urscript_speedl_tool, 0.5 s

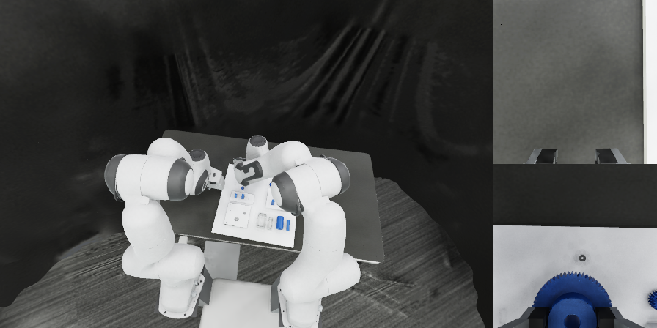R 59 1140 650, -2 100 1, 99 2 -16, 33. L -180 1149 581, 0 100 0, 98 1 -18, 25. Camera 1215, 2 85 53, 100 -2 0

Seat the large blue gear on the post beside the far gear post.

speedl(in_tool([0.000, 0.001, 0.017, 0.00, -0.02, 0.01]), a=5) # right
rq_move(192) # right
speedl(in_tool([-0.002, -0.001, -0.001, 0.00, -0.01, 0.00]), a=5) # left
rq_move(173) # left
